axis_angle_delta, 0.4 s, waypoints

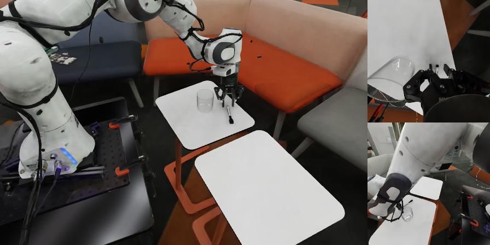R 665 162 17, -7 -20 -98, 95 -32 0, 43. Camera 221 -540 703, 21 68 -70, 94 -34 -5

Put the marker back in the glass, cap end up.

position: -0.5 -1.4 1.9; rotation: 0.94 -0.33 0.01 5.8; gripper: 4.2
